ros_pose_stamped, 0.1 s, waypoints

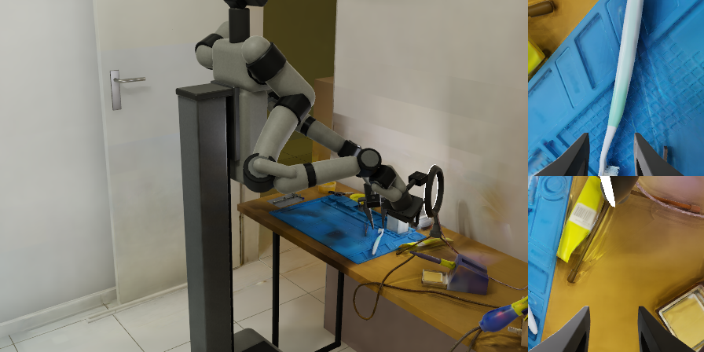R 291 -452 145, 59 4 -80, 7 -100 0, 30. L 355 -282 53, -6 -30 -95, -65 73 -19, 28. Base. Camera -985 -1381 837, 59 73 -34, 78 -62 0
right_pose: {position: {x: 0.2909, y: -0.4519, z: 0.1450}, orientation: {x: -0.949, y: -0.030, z: -0.314, w: 0.012}}
right_gripper: {position: 0.0299}
left_pose: {position: {x: 0.3548, y: -0.2816, z: 0.0527}, orientation: {x: 0.340, y: -0.928, z: 0.131, w: 0.081}}
left_gripper: {position: 0.0279}
base: {forward: 0.0000, left: 0.0000, turn_left: 0.000}

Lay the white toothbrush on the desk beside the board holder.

right_pose: {position: {x: 0.2913, y: -0.4529, z: 0.1454}, orientation: {x: -0.948, y: -0.032, z: -0.317, w: 0.005}}
right_gripper: {position: 0.0310}
left_pose: {position: {x: 0.3503, y: -0.2861, z: 0.0498}, orientation: {x: 0.322, y: -0.936, z: 0.122, w: 0.077}}
left_gripper: {position: 0.0284}
base: {forward: 0.0000, left: 0.0001, turn_left: -0.001}
